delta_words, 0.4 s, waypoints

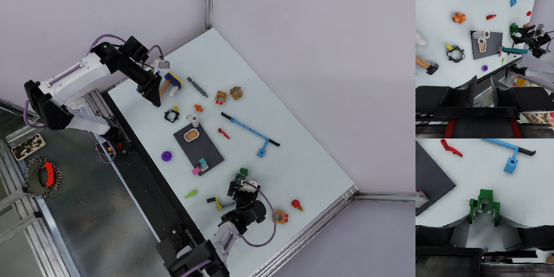R 150 924 39, 12 51 85, 99 0 -14, 68. L -206 742 360, 64 72 -27, 41 -62 -67, 35. Camera 955, 0 97 26, 100 0 0

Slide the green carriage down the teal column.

R right 1 up 2 away 1 tipaway 0 close 41 L right 0 tipaway 0 close 1
